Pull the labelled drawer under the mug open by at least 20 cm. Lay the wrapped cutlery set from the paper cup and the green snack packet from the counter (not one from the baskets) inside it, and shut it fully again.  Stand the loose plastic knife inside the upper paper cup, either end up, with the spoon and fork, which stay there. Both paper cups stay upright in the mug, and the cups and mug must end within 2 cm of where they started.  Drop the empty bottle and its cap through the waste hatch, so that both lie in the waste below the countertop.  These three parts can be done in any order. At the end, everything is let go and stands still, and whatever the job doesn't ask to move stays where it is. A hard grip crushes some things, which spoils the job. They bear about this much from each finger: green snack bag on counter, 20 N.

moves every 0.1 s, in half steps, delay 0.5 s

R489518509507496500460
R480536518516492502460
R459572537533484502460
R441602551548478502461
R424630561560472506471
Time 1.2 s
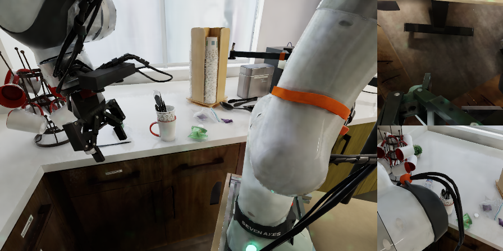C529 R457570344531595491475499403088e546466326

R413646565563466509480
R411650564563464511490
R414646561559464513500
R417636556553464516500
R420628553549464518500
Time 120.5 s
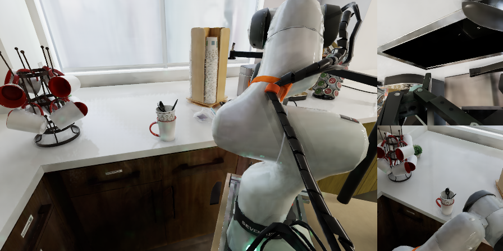C529 R617608515529562573407500536087e569505393

hold
hold
hold
hold
hold
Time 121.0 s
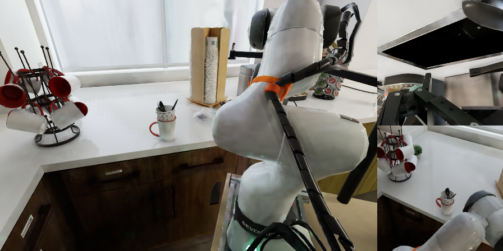C529 R617608515529562573407500536087e569505394

hold
hold
hold
hold
hold
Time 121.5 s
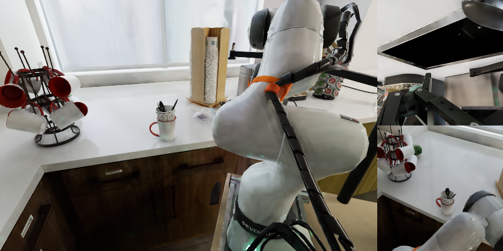C529 R617608515529562573407500537087e569505394

done
